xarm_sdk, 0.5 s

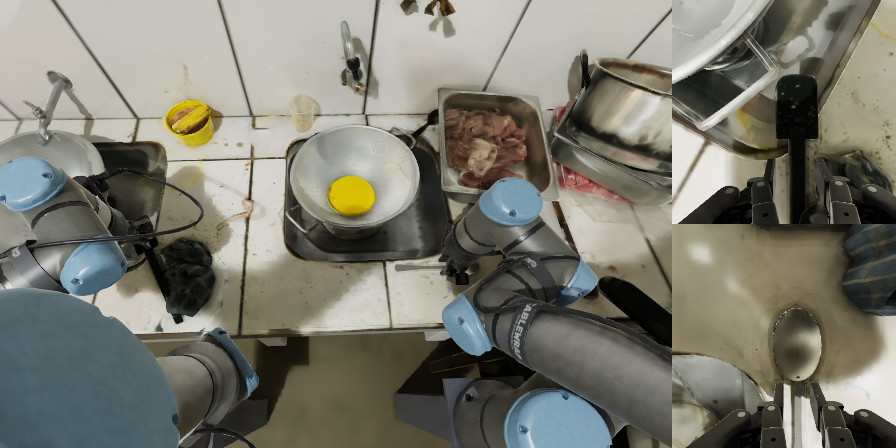R 315 -265 163, 1 0 -100, -100 4 -1, 27. L 358 417 211, 12 7 -99, 52 -85 0, 39. Camera 68 2 901, 44 -3 -90, -3 -100 1
right.set_servo_cartesian([314.5, -265.4, 163.4, -179.7, 0.3, -92.1])
right.set_gripper_position(266)
left.set_servo_cartesian([358.0, 417.5, 211.2, 180.0, -8.0, 31.3])
left.set_gripper_position(374)

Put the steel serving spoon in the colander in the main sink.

right.set_servo_cartesian([314.0, -265.9, 163.5, -179.7, 0.2, -92.4])
right.set_gripper_position(0)
left.set_servo_cartesian([358.0, 417.5, 211.3, 180.0, -8.1, 31.4])
left.set_gripper_position(368)
